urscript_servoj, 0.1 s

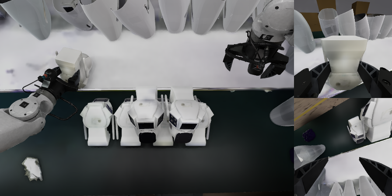R joints 38 -50 -53 -82 19 -45 76, 450 -303 284, -10 -12 -99, 33 93 -14, 90. L joints 12 -25 35 -92 -88 -21 12, 536 296 109, 86 -25 -44, -27 -96 1, 65. Camera 156 -1 851, 34 0 -94, 0 -100 0
servoj([0.6664, -0.8660, -0.9287, -1.4392, 0.3326, -0.7852, 1.3271]) # right
rq_move(0) # right
servoj([0.2153, -0.4392, 0.6166, -1.6113, -1.5422, -0.3730, 0.2124]) # left
rq_move(70) # left

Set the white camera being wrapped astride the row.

rq_move(1) # right
servoj([0.1737, -0.4067, 0.6069, -1.6557, -1.5322, -0.3483, 0.2168]) # left
rq_move(183) # left
